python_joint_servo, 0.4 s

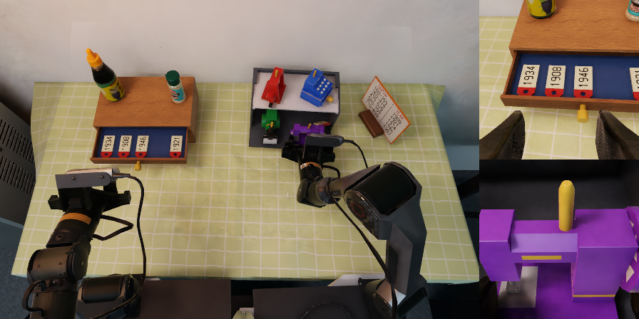R joints 33 120 -41 47 -52 -14, 415 -157 37, 87 -7 -48, -9 -100 -1, 81. L joints 3 31 -28 -1 33 1, 215 316 247, 83 11 -55, 9 -99 -6, 41. Camera -13 19 861, 40 2 -91, 2 -100 -1
right.servo_j([0.568, 2.090, -0.719, 0.821, -0.911, -0.236])
right.gripper.move(0.081)
left.servo_j([0.058, 0.546, -0.488, -0.016, 0.581, 0.020])
left.gripper.move(0.041)

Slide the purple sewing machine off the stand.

right.servo_j([0.579, 2.083, -0.708, 0.837, -0.901, -0.241])
right.gripper.move(0.040)
left.gripper.move(0.042)
